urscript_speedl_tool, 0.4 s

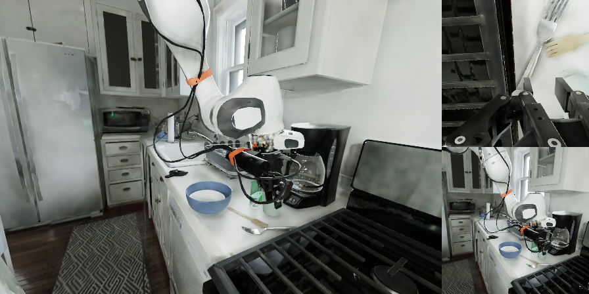R 163 261 483, 22 97 10, -45 1 89, 32. Camera 365, 1 21 98, 100 -4 0

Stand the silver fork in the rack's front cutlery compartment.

speedl(in_tool([0.004, -0.002, 0.063, 0.00, 0.00, 0.00]), a=5)
rq_move(160)
